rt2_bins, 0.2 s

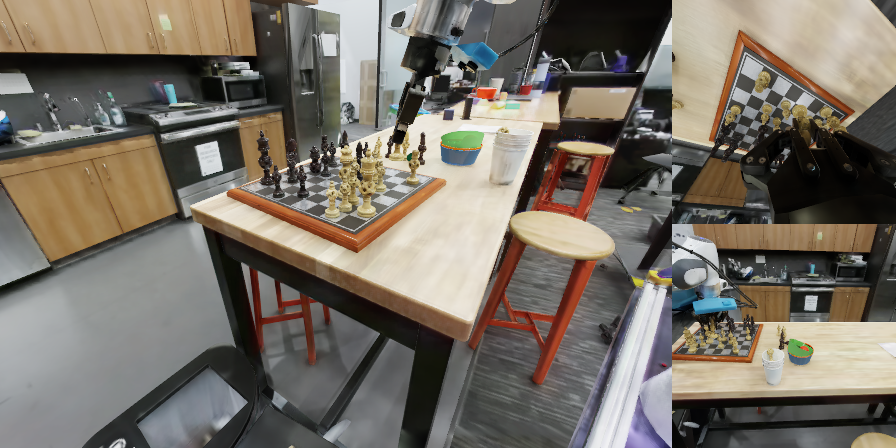R 503 -60 145, 17 19 -97, -64 77 4, 25. Camera 156 423 273, 65 -58 -49, -68 -74 -2

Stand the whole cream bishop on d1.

0 118 140 117 128 128 128 255
